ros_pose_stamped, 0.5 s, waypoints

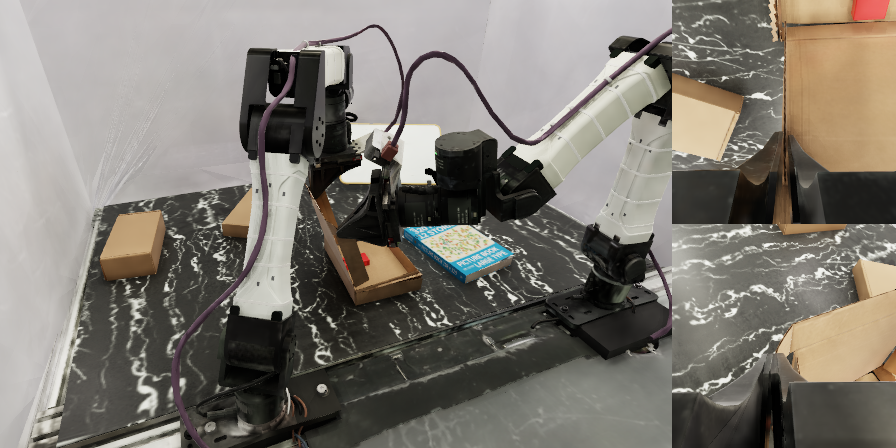R 144 132 187, 56 81 -16, 82 -52 24, 2. L 357 101 144, 2 -7 -100, -99 11 -3, 1. Camera -352 336 506, 80 -31 -51, -36 -93 0
right_pose: {position: {x: 0.1442, y: 0.1321, z: 0.1869}, orientation: {x: -0.627, y: -0.435, z: -0.605, w: 0.228}}
right_gripper: {position: 0.0023}
left_pose: {position: {x: 0.3569, y: 0.1008, z: 0.1444}, orientation: {x: 0.667, y: -0.744, z: 0.034, w: 0.015}}
left_gripper: {position: 0.0011}

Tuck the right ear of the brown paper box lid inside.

right_pose: {position: {x: 0.1588, y: 0.1204, z: 0.1873}, orientation: {x: -0.586, y: -0.520, z: -0.486, w: 0.388}}
right_gripper: {position: 0.0000}
left_pose: {position: {x: 0.3537, y: 0.0959, z: 0.1416}, orientation: {x: 0.668, y: -0.743, z: 0.037, w: 0.027}}
left_gripper: {position: 0.0000}
